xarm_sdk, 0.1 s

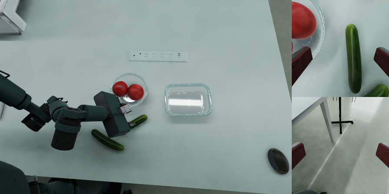R 319 -413 106, 78 1 -62, -1 -100 -2, 86. L 392 146 101, 40 2 -91, 0 -100 -3, 75. Camera 427 -43 762, 9 32 -94, 91 -42 -6
right.set_servo_cartesian([319.2, -412.6, 106.3, -177.8, -51.4, -2.3])
right.set_gripper_position(850)
left.set_servo_cartesian([391.8, 146.0, 100.8, -178.4, -23.9, -0.7])
left.set_gripper_position(739)

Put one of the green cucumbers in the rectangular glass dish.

right.set_servo_cartesian([319.2, -412.7, 106.3, -177.9, -51.5, -2.3])
left.set_servo_cartesian([383.4, 129.9, 95.9, -179.5, -25.8, 2.8])
left.set_gripper_position(733)
